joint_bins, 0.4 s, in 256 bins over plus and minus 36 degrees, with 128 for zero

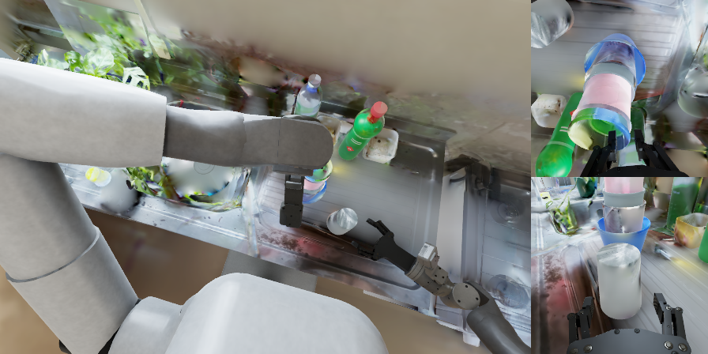R joints 20 82 -77 -97 57 -46 33, 287 -204 193, 38 91 -18, 92 -39 0, 72. L joints -139 20 124 -113 -20 -4 -55, 377 11 353, 30 -10 -95, -9 99 -13, 22. Camera 141 38 923, 30 8 -95, 27 -96 0

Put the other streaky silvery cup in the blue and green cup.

128 128 128 128 128 128 128 254 127 129 127 130 125 125 125 84
